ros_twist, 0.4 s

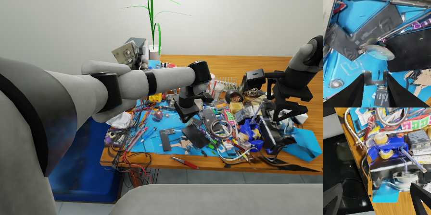R 391 -268 220, 0 0 -100, 97 -26 0, 89. L 491 -27 48, -1 0 -100, -94 -34 1, 29. Base. Camera 65 62 561, 69 0 -72, 0 -100 0

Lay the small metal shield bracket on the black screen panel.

right_twist: {linear: {x: 0.000, y: 0.000, z: 0.000}, angular: {x: 0.00, y: 0.00, z: 0.00}}
right_gripper: {position: 0.089}
left_twist: {linear: {x: -0.057, y: -0.056, z: 0.002}, angular: {x: 0.01, y: 0.01, z: -0.38}}
left_gripper: {position: 0.019}
cmd_vel: {linear: {x: 0.000, y: 0.000}, angular: {z: 0.000}}
